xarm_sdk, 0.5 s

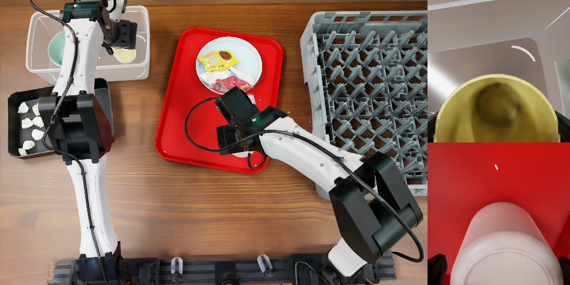R 311 -56 67, 28 3 -96, 13 -99 1, 85. L 599 262 84, 42 -6 -91, -12 -99 1, 76. Camera 17 27 914, 32 -1 -95, -3 -100 0
right.set_servo_cartesian([311.5, -55.8, 67.4, 179.3, -16.4, 7.7])
right.set_gripper_position(766)
left.set_servo_cartesian([598.7, 262.3, 84.5, 179.5, -25.1, -6.7])
left.set_gripper_position(684)

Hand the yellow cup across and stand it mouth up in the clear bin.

right.set_servo_cartesian([314.1, -56.1, 67.6, 180.0, -16.7, 7.0])
right.set_gripper_position(764)
left.set_servo_cartesian([599.0, 263.2, 88.4, 179.0, -25.3, -6.5])
left.set_gripper_position(317)
